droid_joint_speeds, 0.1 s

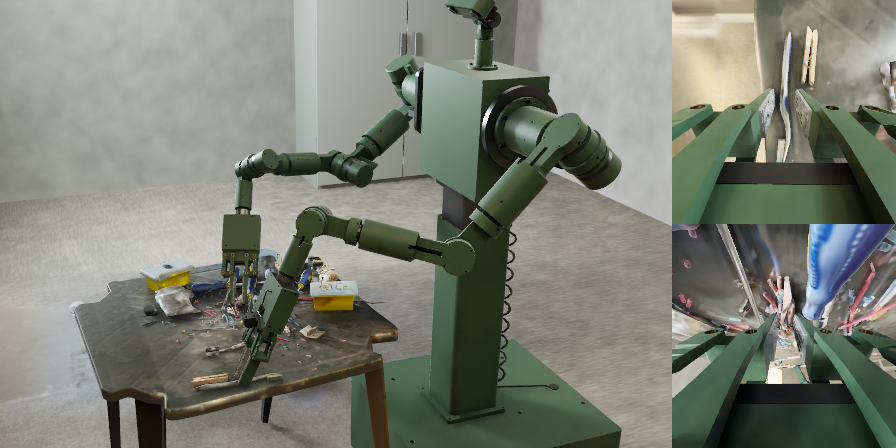R joints 150 -108 72 38 34 -71 -46, 612 -63 21, 23 58 -78, -93 36 0, 19. L joints -131 -95 123 -63 -4 79 -32, 687 295 22, 43 0 -90, -1 -100 0, 27. Camera 992 1674 860, -32 -88 -34, -94 34 0

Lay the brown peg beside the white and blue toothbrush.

[0.14, -0.04, 0.00, -0.20, 0.04, 0.07, -0.02, 0.86, -0.03, 0.01, -0.01, -0.15, -0.02, 0.17, 0.01, 0.68]
